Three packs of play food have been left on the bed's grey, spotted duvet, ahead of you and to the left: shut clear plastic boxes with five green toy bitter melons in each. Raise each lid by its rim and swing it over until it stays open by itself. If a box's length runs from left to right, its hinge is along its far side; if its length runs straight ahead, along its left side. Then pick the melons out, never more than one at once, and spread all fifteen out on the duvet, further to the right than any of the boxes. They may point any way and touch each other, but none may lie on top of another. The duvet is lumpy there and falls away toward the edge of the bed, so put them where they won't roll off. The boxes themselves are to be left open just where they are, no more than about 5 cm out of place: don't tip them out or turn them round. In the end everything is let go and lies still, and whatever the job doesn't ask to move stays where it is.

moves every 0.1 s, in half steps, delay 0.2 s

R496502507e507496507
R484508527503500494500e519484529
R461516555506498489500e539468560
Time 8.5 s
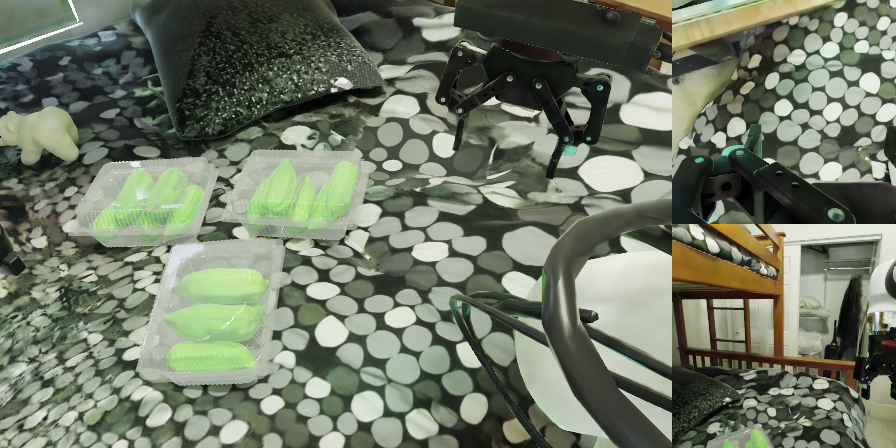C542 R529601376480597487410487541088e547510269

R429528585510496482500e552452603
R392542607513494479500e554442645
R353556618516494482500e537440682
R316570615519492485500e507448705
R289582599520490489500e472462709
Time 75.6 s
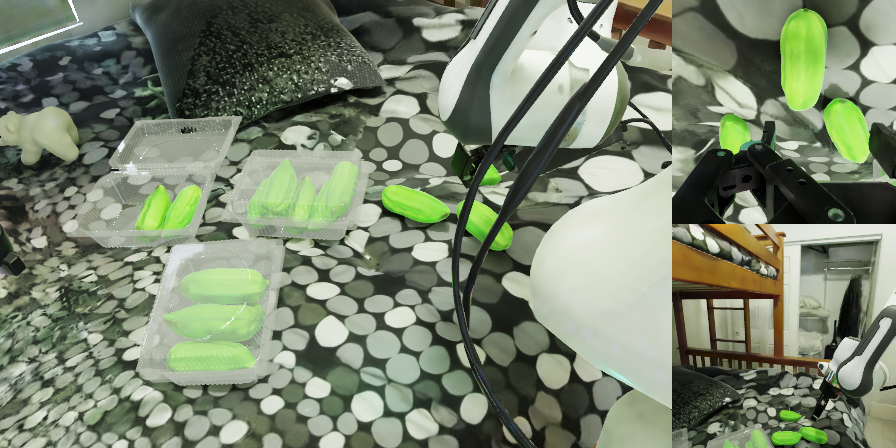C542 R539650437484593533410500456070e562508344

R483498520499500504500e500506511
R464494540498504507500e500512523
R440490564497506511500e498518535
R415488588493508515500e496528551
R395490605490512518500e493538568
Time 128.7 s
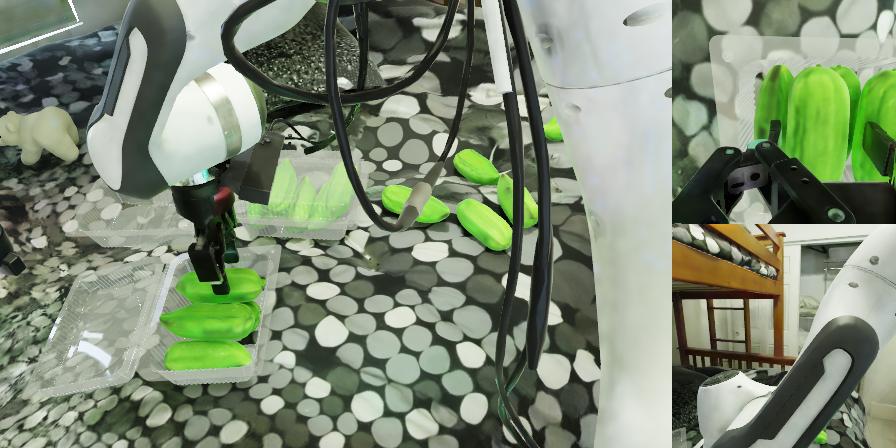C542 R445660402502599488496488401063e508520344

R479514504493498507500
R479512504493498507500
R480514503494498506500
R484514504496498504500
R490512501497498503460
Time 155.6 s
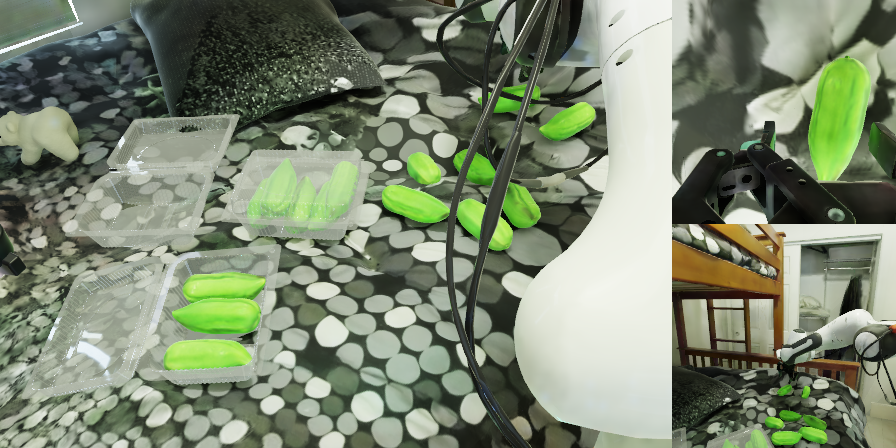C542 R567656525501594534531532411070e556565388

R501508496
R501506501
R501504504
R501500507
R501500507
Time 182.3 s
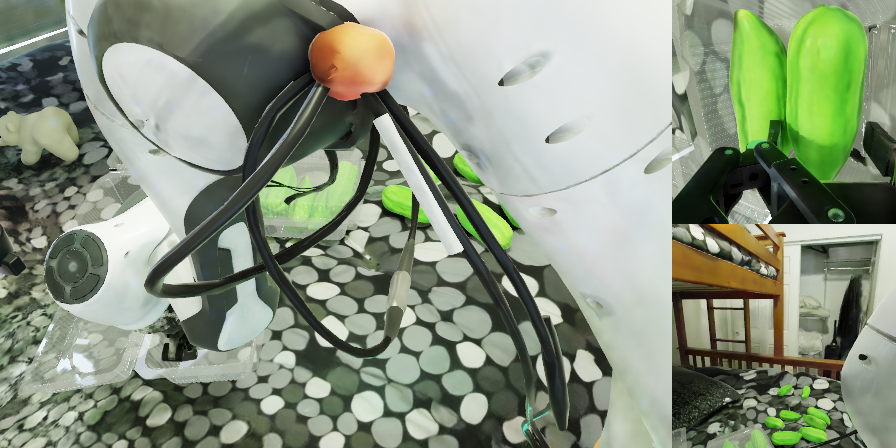C542 R434674398505585553492553415064e491529328

R500496497500500500460
R501496499500500500460
R501496499500500500460
R503498497500500500460
R503498497500500500460
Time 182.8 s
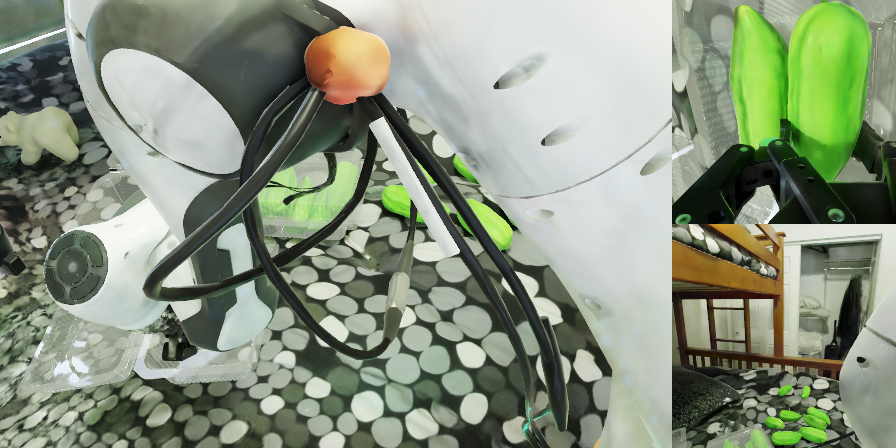C542 R433674398504585553492553416049e490529328

R503498497500500500460
R503498497
R503498497
R503498497
R503498497
R503494497
R504488499
R504476499
R503462497
R503432497
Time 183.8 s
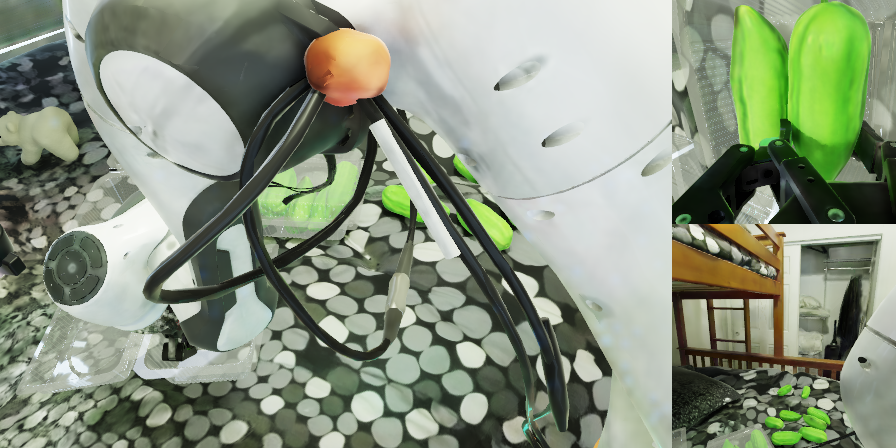C542 R433674398504585553492553416049e491529328

R506406497
R511386497
R517376495499502493490
R521408490497502491490
R521444488496502493490
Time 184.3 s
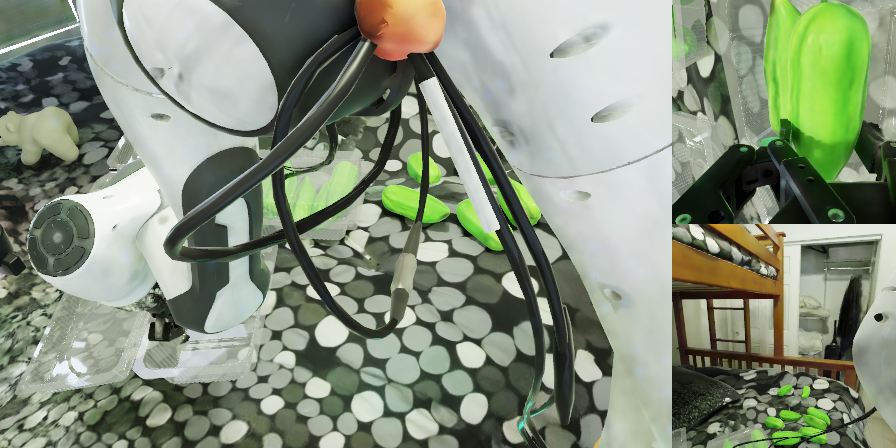C542 R431662400502584554491554416049e496523327

R523476486496502493490
R521494490496502493490
R518498493497502491490
R514496495497502491490
R509494497497502494490
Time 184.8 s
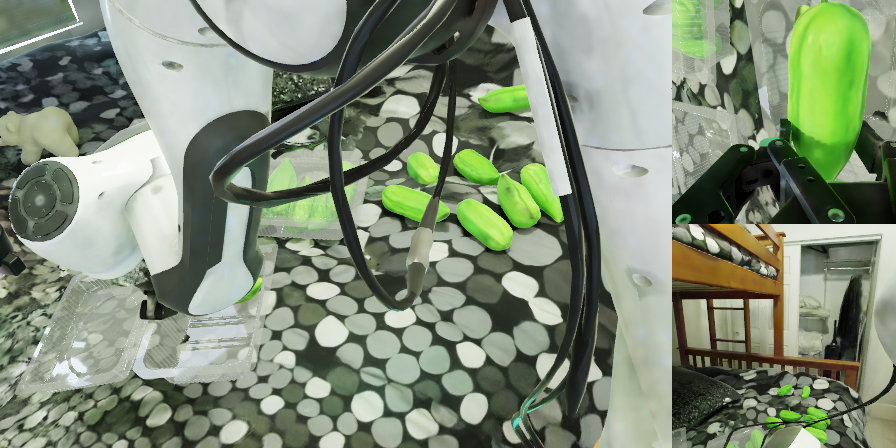C542 R432653399502584554491554416049e503517326

R504492499
R503494503
R501496501
hold
hold
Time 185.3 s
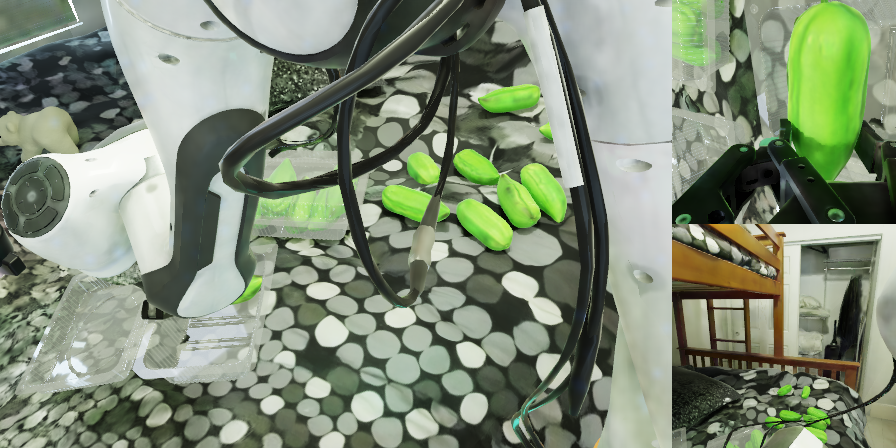C542 R433653398505585553492553416049e503516326

hold
hold
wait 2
R520488512496504501490
R541474522491508503490
R565474532487512504490
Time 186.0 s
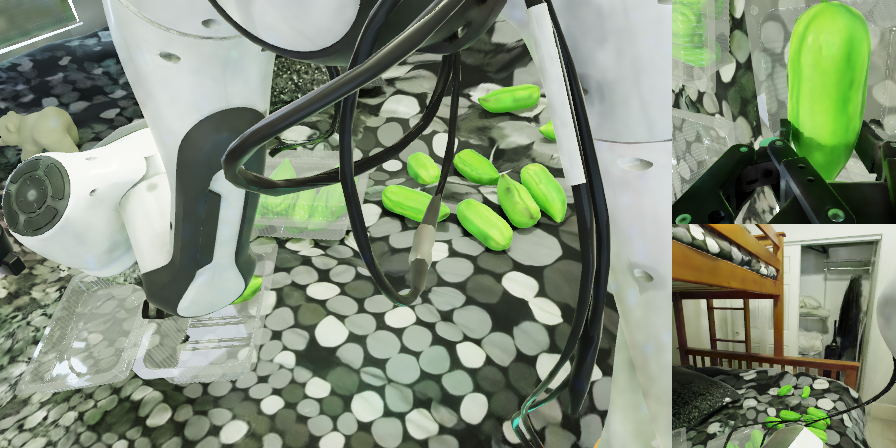C542 R434653398505585552491553415049e504516326

R579478538486514505490
R584486538484514507490
R583492534483514508490
R579496532483514511490
R576496532481514512490
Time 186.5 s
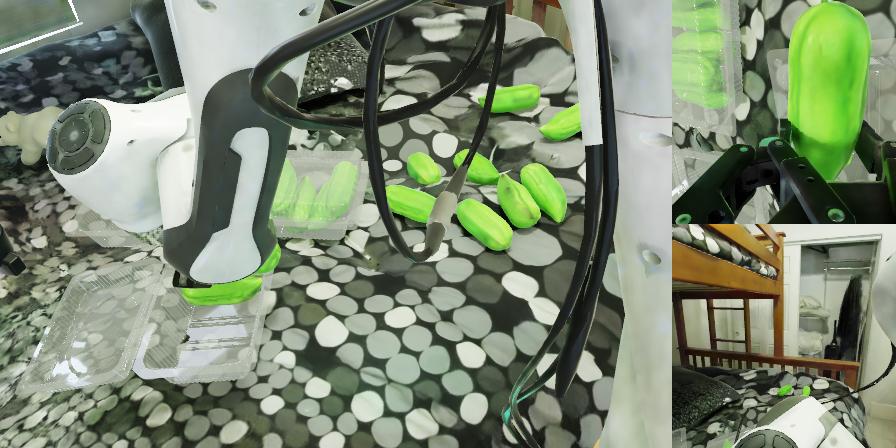C542 R447650405510589545483546413049e511513329

R573496535483514514490
R572496536484514513490
R572496536484514513490
R570496538484514513490
R570496538486514514490
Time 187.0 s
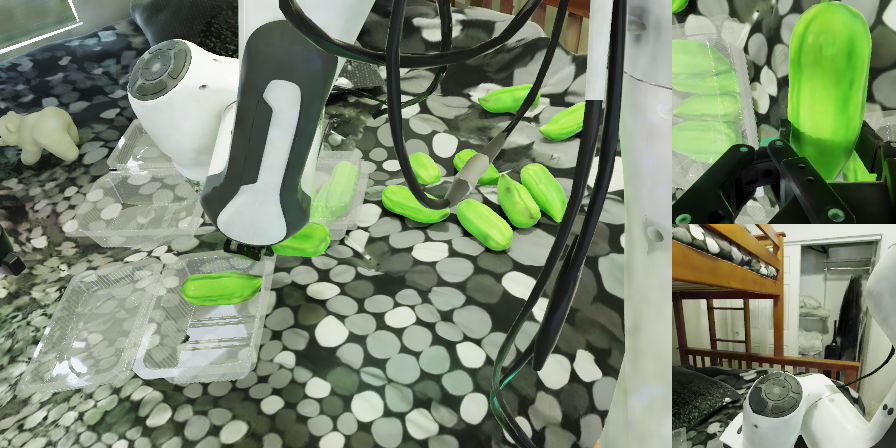C542 R463649412512594533471535411049e518510333

R570494541487514513490
R569494542487514513490
R570494543487514513490
R571494545489514511490
R574494545487516510490
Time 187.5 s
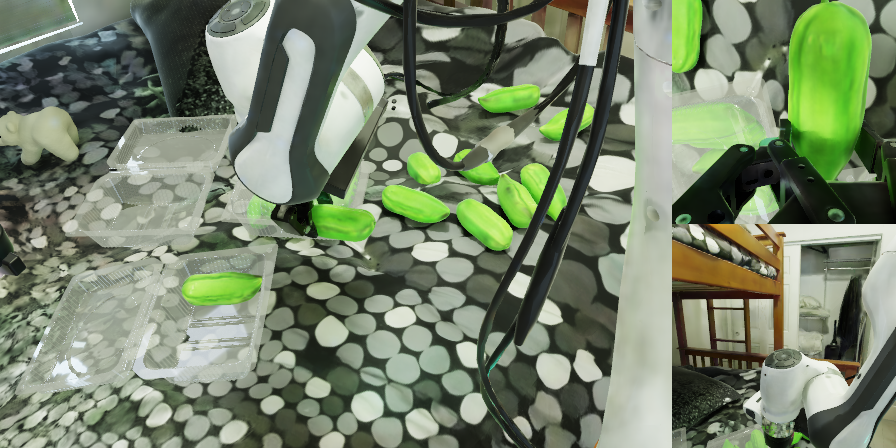C542 R479649419510597521459523412049e525509336

R577494545487516507490
R577492545486516505490
R576492549486516505490
R574492553486518505490
R571506556486518505490
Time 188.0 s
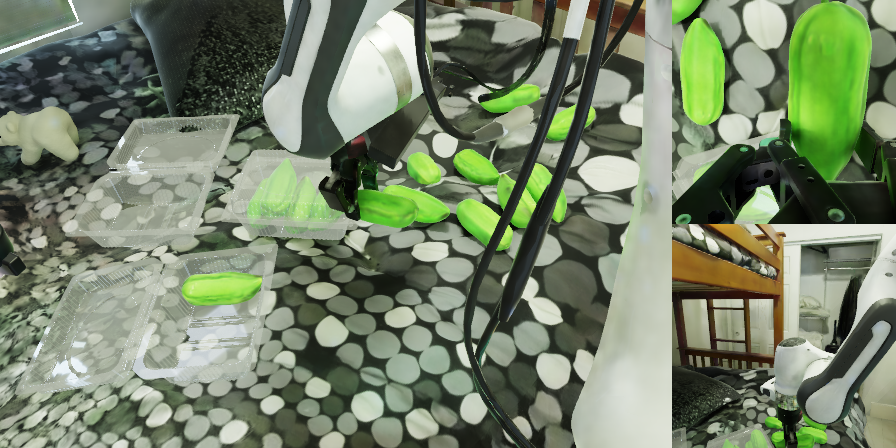C542 R495649425506599510449512415049e530508340

R570520558486518505490
R557548553490514504490
R547572552491510503490
R528592543496506499490
R515604538
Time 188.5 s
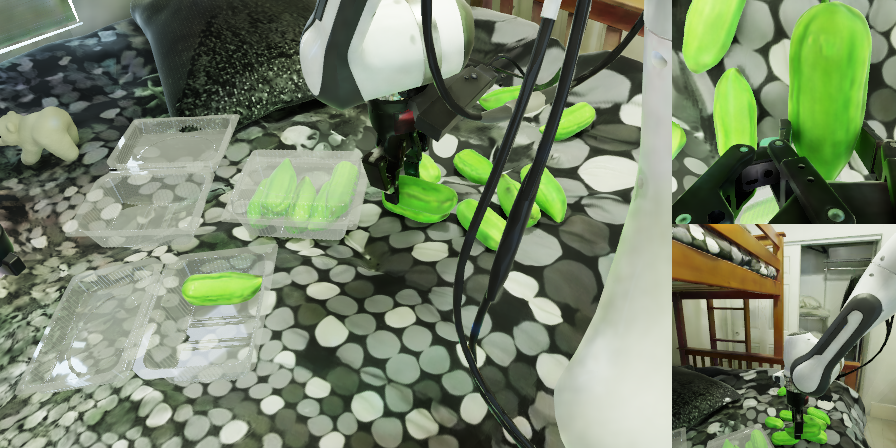C542 R509651431502600499440501420049e532510344

R504600538
R498590538
R499574540507502499490
R501560541507502499490
R502546540508500500490
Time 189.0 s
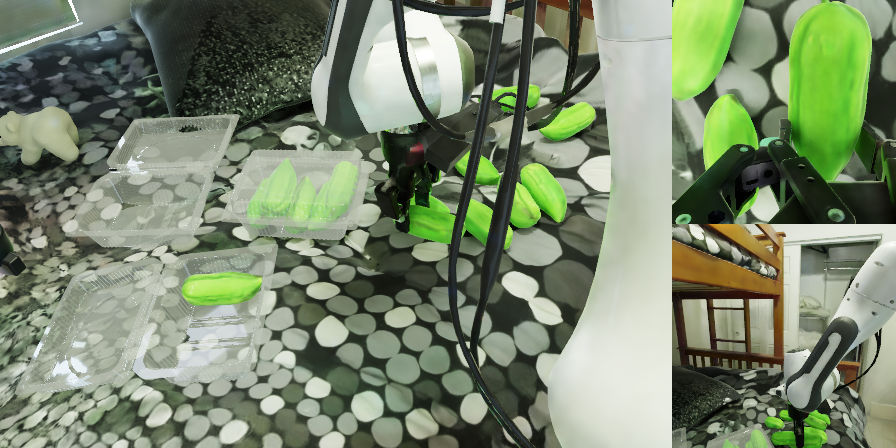C542 R511666431502600495439497421049e528517354

R504536538508500500490
R504528535508500500490
R504520535507502499490
R502516534507502499490
R502514534507502499490
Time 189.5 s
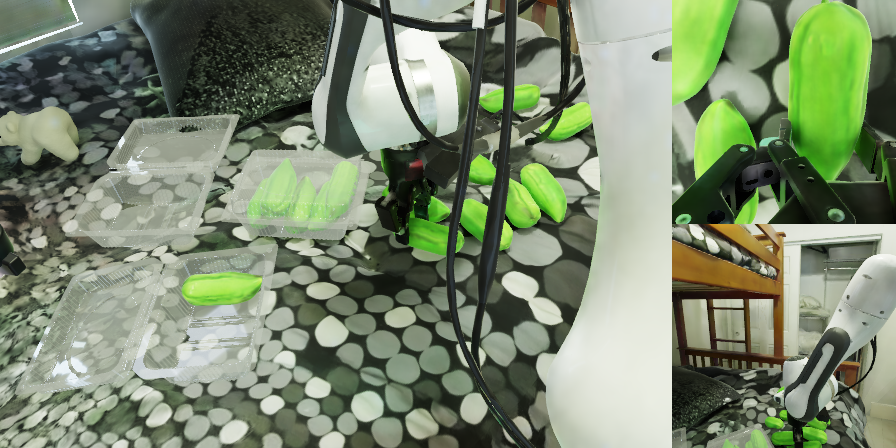C542 R511671431502600495439497421049e526520357

R504514533507502499514
R502514531506502500511
R504514527506502500511
R504512518
R503508511
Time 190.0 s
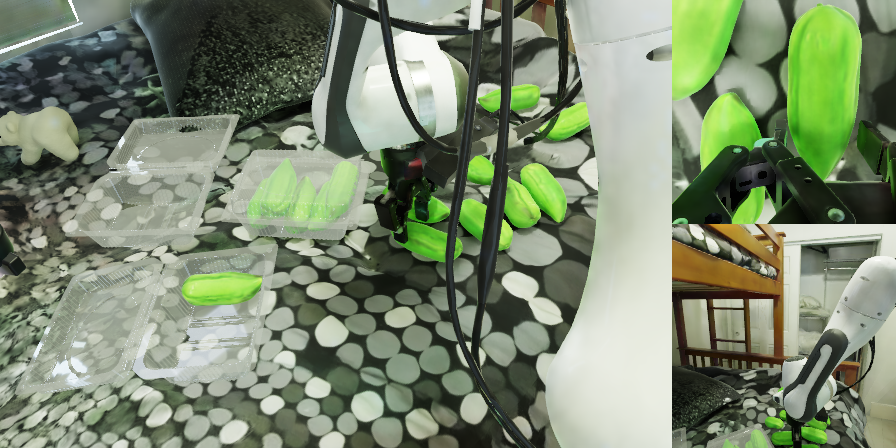C542 R511672434502600496439499421058e526521358

R500502503
hold
R499496499
R497496497
R500496497
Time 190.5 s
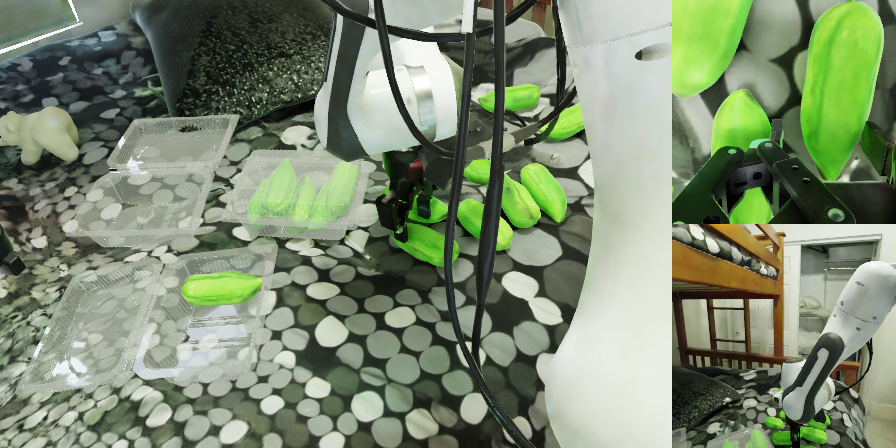C542 R512674436503600498438500421060e525523360

R500496497
R500456497
R500416497
R501378496500500500510
R506354486497500497510
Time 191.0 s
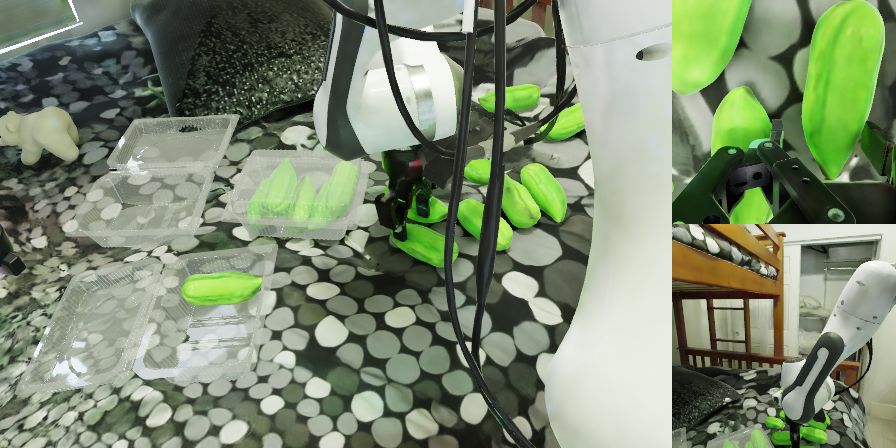C542 R511672437502600499438500421060e526522359

R510386479496500496508
R512428472496500496500
R513470468494502494500
R516494468493502493500
R515502472494502491500
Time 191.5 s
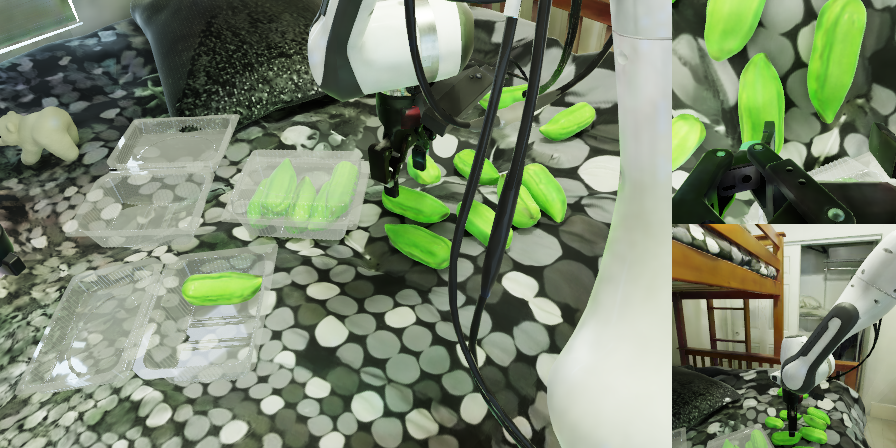C542 R510653439499600501439500421071e531514350

R513500476496502493500
R509496483497502494500
R504492487
R504490493
R503492497
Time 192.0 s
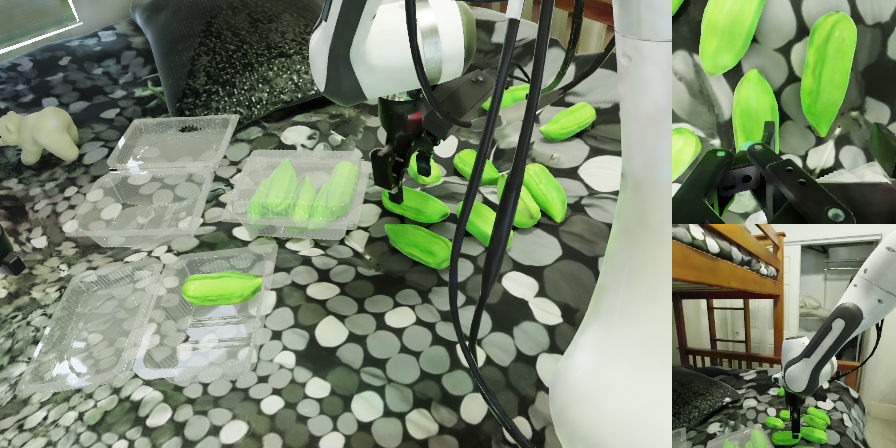C542 R511654436502600498438500421071e531513349

R501496499
hold
hold
hold
hold
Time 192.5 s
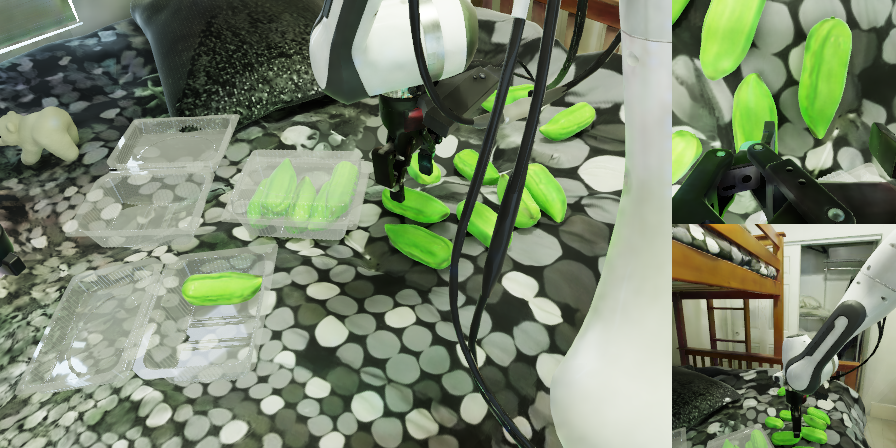C542 R512653435503600498438500422071e531512348

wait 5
R451496495500488500500e489502497
R335480465500462503500e465502484
R194454412500428506500e438500465
R232458420499438504500e447500468
R191440365500426503500e438500454
R310458408500450500500e462500470
R298450378501444501500e462500464
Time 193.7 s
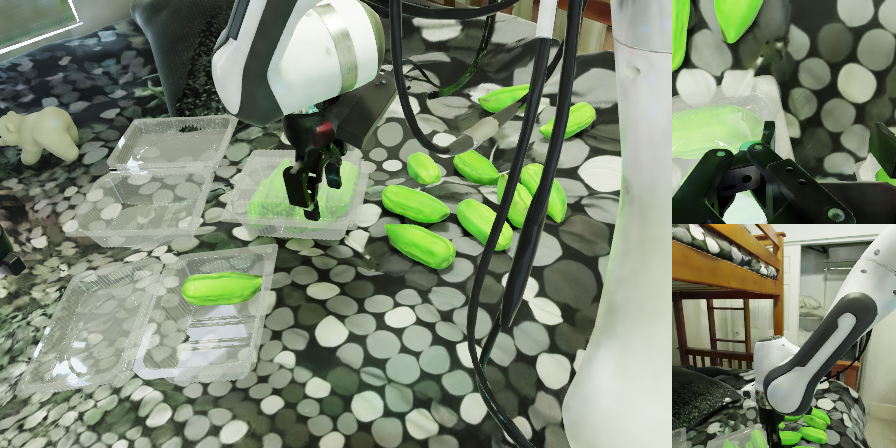C542 R474648423501600499464499407071e524512344

R338456390501452501500e471500470
R391468425500468500500e479502481
R447480462499484499500
R490492498499494499500
R505498514
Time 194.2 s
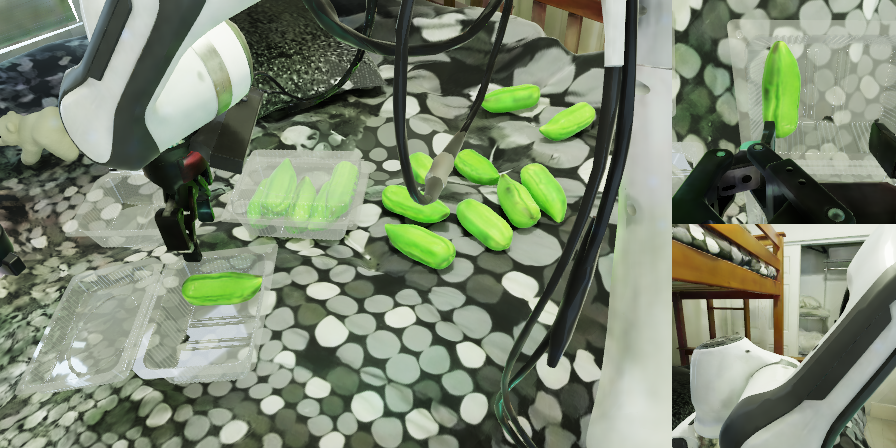C542 R439641401499600500495500400071e517512337

R505498514
R504498510
R501498507
R499500504
hold
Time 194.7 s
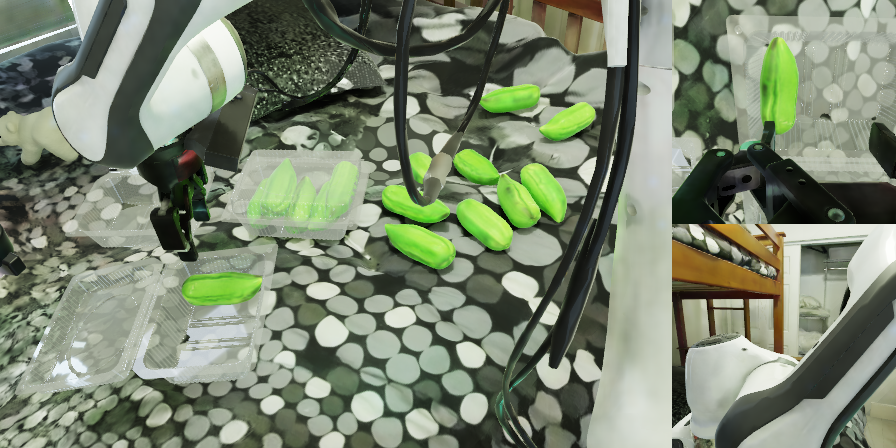C542 R439640401500600500495500400071e517512337

R497502500
R497504500
R497504500
R497504500
R497504500
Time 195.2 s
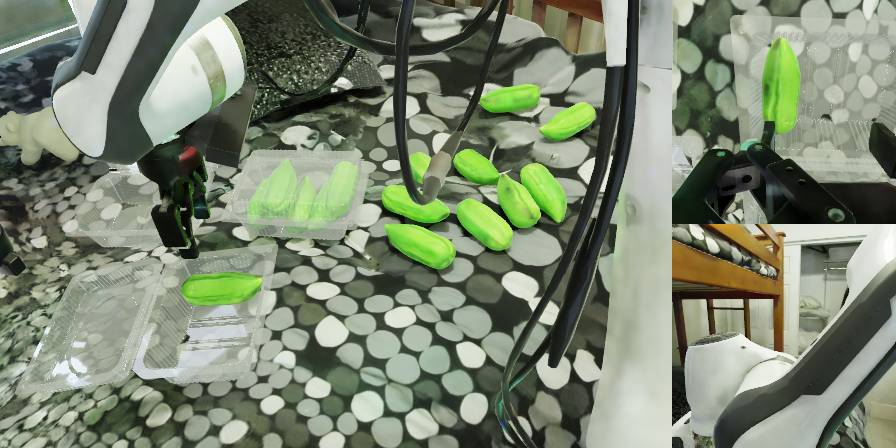C542 R439640402500600500496500400071e517512337

R497502500
hold
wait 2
R496518499514502500488
R494534500527502499488
R494550500541504499491
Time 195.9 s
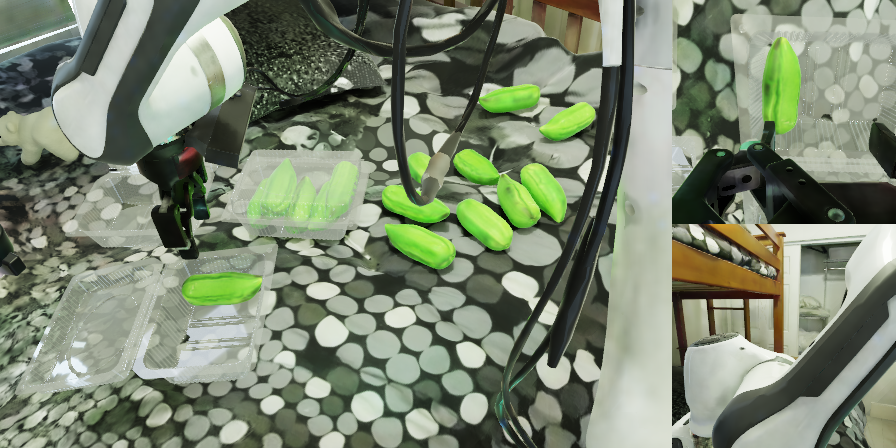C542 R439640402500600500497500400069e517512337

R493560493547506499500
R495562489548506501500
R495560489548506504500
R493556493547506505500
R493554493545506506500
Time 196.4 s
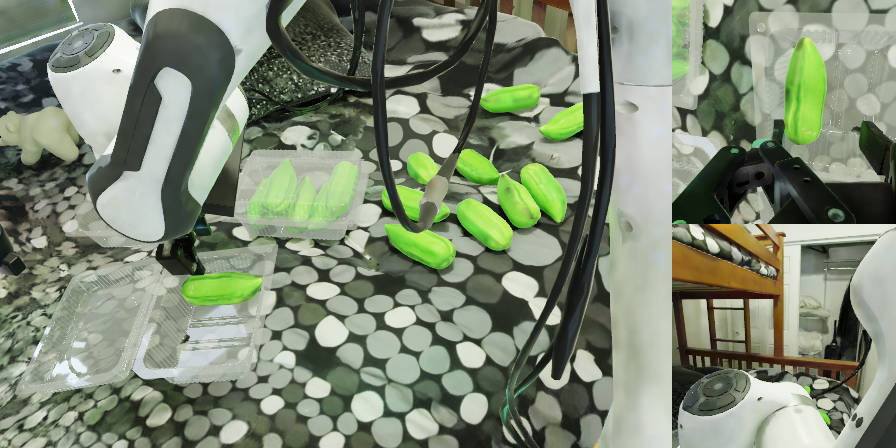C542 R438649403505597525497525403058e511514335

R493562498531504506500
R491570503518502507500
R493576515508502509500
R493576530504502507500
R491564534503500509500
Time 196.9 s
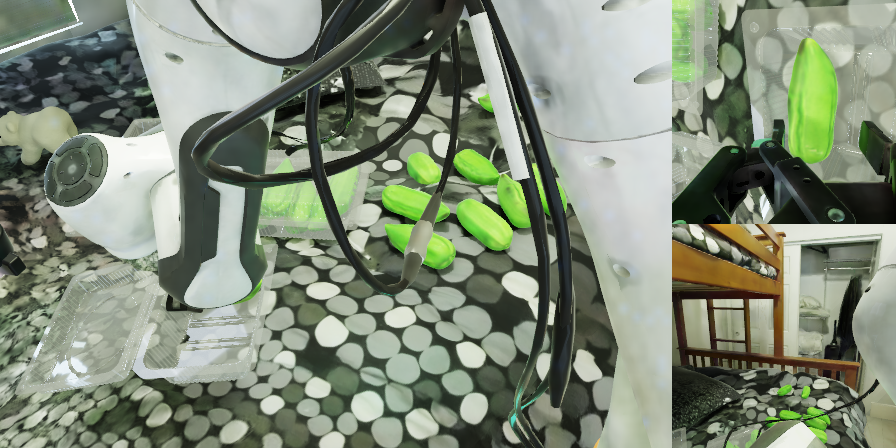C542 R438659403506589545495545411058e502519330

R487556530503500509500
R487540521501498507500
R487528513501498507500
R486516505501498507500
R487506501501500507500
